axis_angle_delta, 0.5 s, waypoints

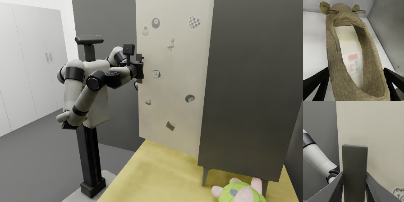R 435 -56 541, -26 95 15, 96 26 -1, 30. L 778 108 395, 89 -12 -44, 0 -96 28, 76. Base. Camera 963 -742 678, -52 78 -34, 83 56 0

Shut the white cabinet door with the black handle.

right position: 0.2 -0.1 0.2; rotation: 0.28 -0.10 -0.95 0.5; gripper: 0.0
left position: 0.8 0.2 -0.7; rotation: 0.16 0.03 0.99 1.8; gripper: 3.7
base: 0.0 0.0 0.0
